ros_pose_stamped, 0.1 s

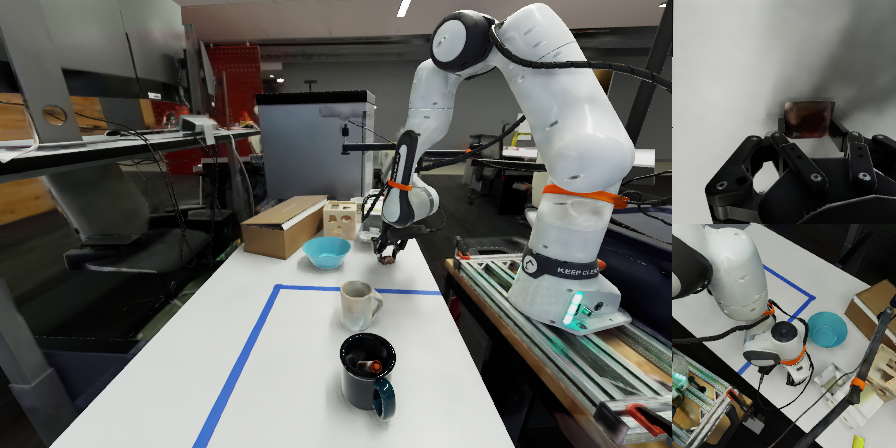R 264 -398 13, 5 -18 -98, 98 22 1, 56. Camera 498 482 496, -5 -93 -36, -100 6 -1
pose: {position: {x: 0.2639, y: -0.3978, z: 0.0129}, orientation: {x: 0.622, y: 0.777, z: -0.054, w: 0.074}}
gripper: {position: 0.0555}

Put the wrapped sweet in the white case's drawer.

pose: {position: {x: 0.2643, y: -0.3957, z: 0.0199}, orientation: {x: 0.629, y: 0.772, z: -0.060, w: 0.072}}
gripper: {position: 0.0159}
